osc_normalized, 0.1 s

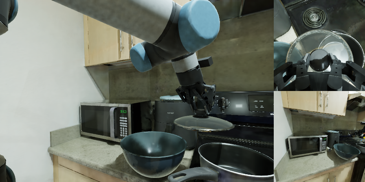R 524 -319 241, 39 -26 -88, -55 -84 0, 41. Camera 5 -292 308, 92 38 0, 38 -92 -3

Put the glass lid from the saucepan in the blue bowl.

[0.044, 0.080, -0.040, 0.004, 0.005, -0.023, 0.99]
